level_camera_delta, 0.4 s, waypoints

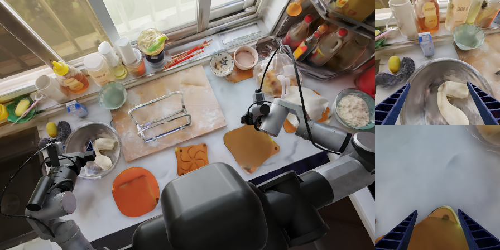R 297 1048 290, -2 95 30, 100 1 6, 74. L -424 901 147, -10 60 79, 99 -2 15, 103. Camera 1065, 0 97 24, 100 0 0

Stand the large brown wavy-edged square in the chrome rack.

R496502488500500500499
